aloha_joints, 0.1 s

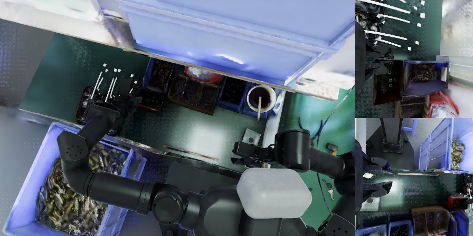R joints -57 -33 64 -137 -78 89 -8, 236 15 172, -1 40 -91, 100 3 0, 23. L joints 77 88 42 -97 93 16 3, 406 513 68, 56 -8 -83, -2 -100 8, 3. Camera 77 228 1367, 21 5 -98, 27 -96 0
[1.347, 1.528, 0.725, -1.694, 1.623, 0.280, 0.046, 0.03, -0.996, -0.576, 1.111, -2.390, -1.355, 1.559, -0.134, 0.25]

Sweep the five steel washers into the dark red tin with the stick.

[1.328, 1.528, 0.707, -1.694, 1.623, 0.281, 0.046, 0.00, -0.996, -0.576, 1.111, -2.390, -1.355, 1.559, -0.134, 0.29]
